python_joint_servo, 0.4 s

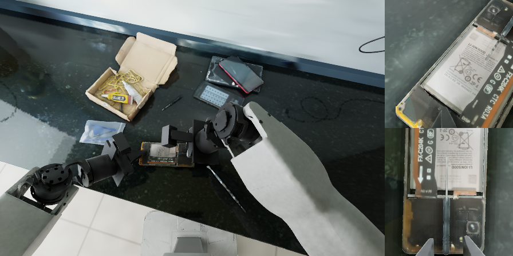R joints 0 -24 34 112 45 -38 80, 367 -8 43, -1 42 -91, 100 1 0, 21. L joints -26 32 -13 -114 2 21 34, 362 128 21, 45 -66 -60, -82 -58 2, 0. Camera 240 -15 524, 38 0 -93, 2 -100 0
right.servo_j([0.003, -0.426, 0.586, 1.959, 0.778, -0.669, 1.390])
right.gripper.move(0.021)
left.servo_j([-0.451, 0.561, -0.230, -1.986, 0.038, 0.371, 0.592])
left.gripper.move(0.000)

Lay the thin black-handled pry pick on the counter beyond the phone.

right.servo_j([0.000, -0.425, 0.589, 1.963, 0.778, -0.671, 1.394])
right.gripper.move(0.022)
